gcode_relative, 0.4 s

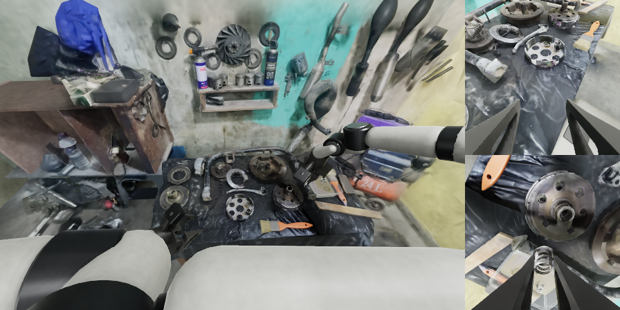R 468 -208 106, -4 5 -100, 72 69 1, 23. L 308 187 74, 51 -72 -47, -81 -58 0, 55. Base. Camera 64 63 634, 71 1 -70, 1 -100 0

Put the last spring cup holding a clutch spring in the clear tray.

T1 G91 G1 X14.3 Y-58.3 Z-14.3 A-0.9 B0.2 C-10.4 S17.5
